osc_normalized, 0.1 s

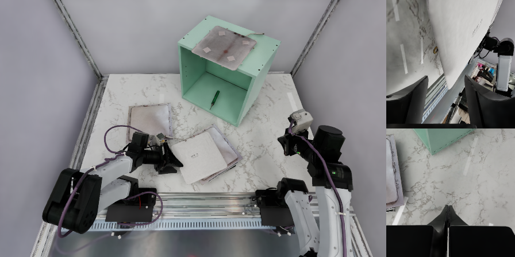R 187 -274 190, 82 28 -50, 36 -93 7, 0. L 118 122 49, 15 -83 -53, 17 -51 84, 51. Camera -162 50 838, 51 1 -86, 2 -100 0

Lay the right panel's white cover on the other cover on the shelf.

[0.025, -0.029, 0.019, 0.025, -0.011, -0.097, 1.00, 0.011, -0.030, -0.007, 0.002, 0.006, -0.001, -0.17]
